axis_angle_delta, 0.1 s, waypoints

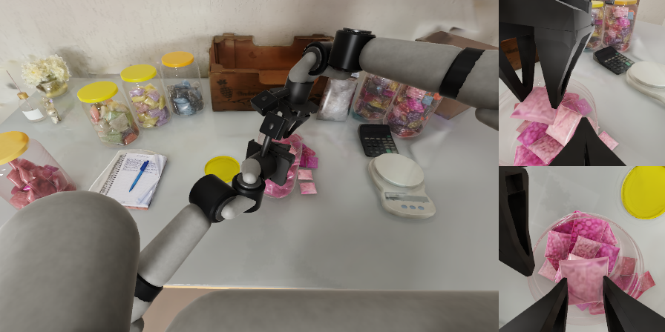R 545 -17 210, -8 21 -97, 81 59 6, 29. L 492 -26 200, 76 -61 -23, -63 -78 -1, 0. Base. Camera 65 60 586, 69 0 -72, 1 -100 0

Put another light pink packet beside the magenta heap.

right position: 0.4 0.0 1.5; rotation: 0.66 -0.52 -0.55 0.8; gripper: 2.6
left position: -0.3 0.1 -1.1; rotation: 0.40 0.91 -0.11 1.0
